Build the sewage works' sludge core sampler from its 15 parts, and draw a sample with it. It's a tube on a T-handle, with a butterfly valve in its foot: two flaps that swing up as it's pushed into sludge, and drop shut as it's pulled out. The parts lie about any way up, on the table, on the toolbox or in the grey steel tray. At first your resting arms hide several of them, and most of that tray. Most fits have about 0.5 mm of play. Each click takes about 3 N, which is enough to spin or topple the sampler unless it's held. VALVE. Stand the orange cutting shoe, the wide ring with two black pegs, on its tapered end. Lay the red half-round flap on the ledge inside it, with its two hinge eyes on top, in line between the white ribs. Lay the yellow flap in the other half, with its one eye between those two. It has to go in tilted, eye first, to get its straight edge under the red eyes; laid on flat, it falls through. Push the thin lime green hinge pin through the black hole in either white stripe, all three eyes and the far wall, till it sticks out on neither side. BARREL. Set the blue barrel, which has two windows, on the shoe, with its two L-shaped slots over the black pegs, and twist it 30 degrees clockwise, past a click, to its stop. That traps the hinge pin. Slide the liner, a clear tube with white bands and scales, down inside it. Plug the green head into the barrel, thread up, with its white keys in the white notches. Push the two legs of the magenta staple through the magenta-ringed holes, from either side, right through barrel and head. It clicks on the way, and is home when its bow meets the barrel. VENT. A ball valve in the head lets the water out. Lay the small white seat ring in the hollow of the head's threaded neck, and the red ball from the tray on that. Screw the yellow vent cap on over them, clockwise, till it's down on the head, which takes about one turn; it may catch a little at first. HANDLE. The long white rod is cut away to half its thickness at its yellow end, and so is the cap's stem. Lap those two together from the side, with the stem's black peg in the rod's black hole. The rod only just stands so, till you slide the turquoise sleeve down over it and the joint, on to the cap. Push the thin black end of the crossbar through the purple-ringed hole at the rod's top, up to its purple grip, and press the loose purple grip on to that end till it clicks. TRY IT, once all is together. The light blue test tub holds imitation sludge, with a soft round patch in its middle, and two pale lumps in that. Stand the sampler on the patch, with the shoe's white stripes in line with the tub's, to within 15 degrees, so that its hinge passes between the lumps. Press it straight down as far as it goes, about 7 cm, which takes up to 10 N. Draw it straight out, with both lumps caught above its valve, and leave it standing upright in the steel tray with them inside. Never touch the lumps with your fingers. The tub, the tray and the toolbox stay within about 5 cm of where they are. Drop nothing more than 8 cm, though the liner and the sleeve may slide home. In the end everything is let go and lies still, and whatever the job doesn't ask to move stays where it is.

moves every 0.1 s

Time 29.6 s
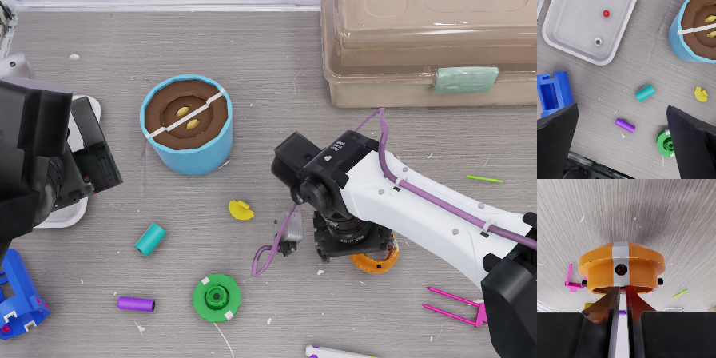C564 R535699316520598500494502600008 L431653325471574561591501542091

hold
R500503500
R499503500
R499503501
R499503500
R500503500
R499503500
R500503501
R500503500
R501505500502502495500
